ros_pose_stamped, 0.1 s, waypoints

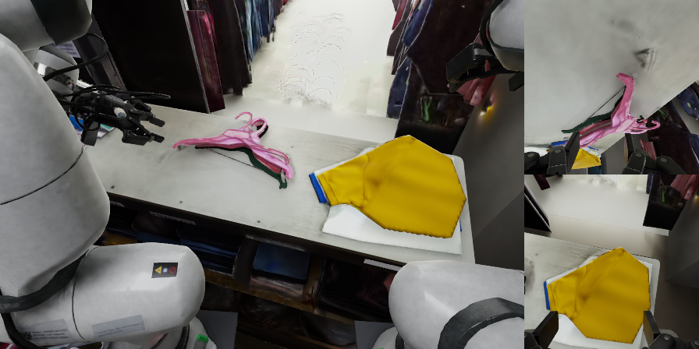R 353 -303 948, 49 -3 -87, -1 -100 3, 90. L 493 367 703, 26 -66 -71, 97 19 17, 53. Camera -111 15 1259, 64 8 -77, 8 -100 -4
right_pose: {position: {x: 0.3527, y: -0.3028, z: 0.9479}, orientation: {x: 0.967, y: 0.000, z: 0.253, w: 0.015}}
right_gripper: {position: 0.0896}
left_pose: {position: {x: 0.4926, y: 0.3674, z: 0.7026}, orientation: {x: 0.613, y: 0.691, z: -0.176, w: 0.341}}
left_gripper: {position: 0.0526}

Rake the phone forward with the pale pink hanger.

left_pose: {position: {x: 0.5225, y: 0.3865, z: 0.6641}, orientation: {x: 0.483, y: 0.751, z: -0.229, w: 0.386}}
left_gripper: {position: 0.0537}
